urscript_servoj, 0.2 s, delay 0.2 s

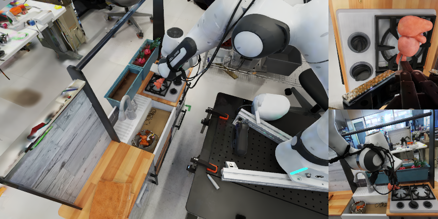R joints -11 56 -11 -95 12 165 59, 667 -279 242, 21 -15 -96, 98 7 20, 1. Camera 364 426 1021, 22 -52 -83, -92 -39 0
servoj([-0.1965, 0.9761, -0.1964, -1.6500, 0.2161, 2.8729, 1.0290])
rq_move(252)

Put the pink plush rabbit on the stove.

servoj([-0.2855, 1.0278, -0.1856, -1.5259, 0.2010, 2.8074, 0.9550])
rq_move(255)
